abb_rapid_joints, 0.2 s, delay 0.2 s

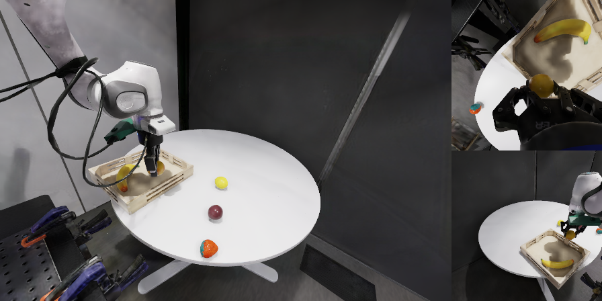R joints -2 11 7 -146 -3 158 50, 460 40 108, 2 0 -100, 67 75 1, 54. Camera 195 -426 476, 74 48 -47, 59 -80 11
MoveAbsJ [-2.0,11.4,6.5,-145.7,-2.9,158.0,49.7], vmax, fine, tool0;
g_MoveTo 54.1;

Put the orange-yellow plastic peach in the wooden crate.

MoveAbsJ [5.4,22.7,6.1,-140.3,-7.6,162.7,61.1], vmax, fine, tool0;
g_MoveTo 13.7;
